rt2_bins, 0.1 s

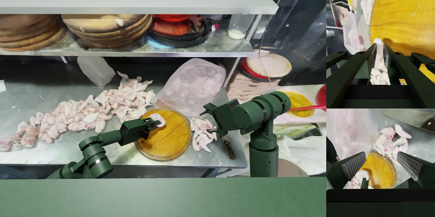R 457 -194 137, 37 21 -91, -79 -45 -43, 74. L 481 31 77, 53 -58 -62, -42 45 -79, 15. Base. Head 0 55. Camera 113 1 742, 57 0 -82, -1 -100 0

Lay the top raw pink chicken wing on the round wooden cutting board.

0 128 128 128 128 128 128 34 127 129 124 128 126 126 255 128 128 128 128 128
